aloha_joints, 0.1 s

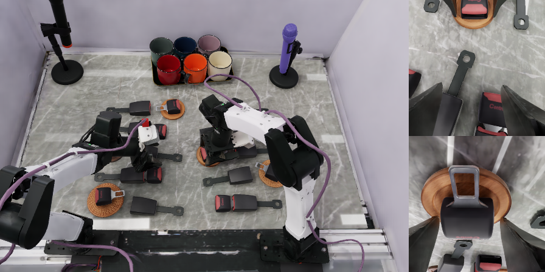R joints 36 118 82 -55 -1 111, 300 -48 26, 0 0 -100, -96 -27 0, 74. L joints -17 78 31 3 50 36, 259 112 97, 24 -87 -43, -96 -26 0, 69. Camera -165 12 963, 49 -4 -87, 2 -100 6
[-0.299, 1.358, 0.542, 0.050, 0.869, 0.627, 0.77, 0.622, 2.063, 1.431, -0.957, -0.014, 1.932, 0.83]

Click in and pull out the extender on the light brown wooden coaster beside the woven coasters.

[-0.299, 1.358, 0.542, 0.050, 0.869, 0.627, 0.77, 0.619, 2.063, 1.440, -0.968, -0.014, 1.930, 0.83]
